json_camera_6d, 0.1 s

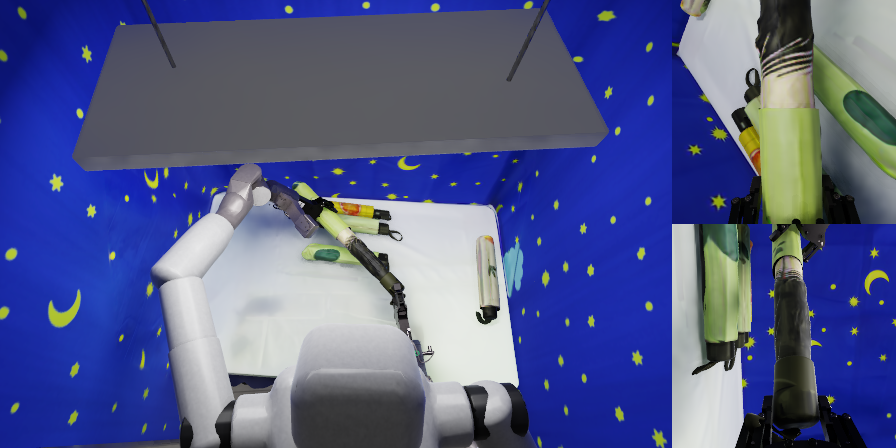R 165 184 1044, -12 -88 47, -1 -47 -88, 42. L -27 -20 1158, 67 32 67, -61 74 27, 55. Camera 1142, -1 -47 -88
{"right": {"position": [0.165, 0.184, 1.044], "rotation": [-0.992, 0.113, -0.053, -0.006, -0.469, -0.883], "gripper": 0.042}, "left": {"position": [-0.027, -0.020, 1.158], "rotation": [0.414, 0.589, -0.695, -0.613, 0.744, 0.266], "gripper": 0.055}}

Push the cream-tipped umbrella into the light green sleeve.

{"right": {"position": [0.162, 0.182, 1.046], "rotation": [-0.992, 0.113, -0.052, -0.007, -0.471, -0.882], "gripper": 0.025}, "left": {"position": [-0.027, -0.020, 1.158], "rotation": [0.414, 0.590, -0.693, -0.614, 0.743, 0.265], "gripper": 0.041}}
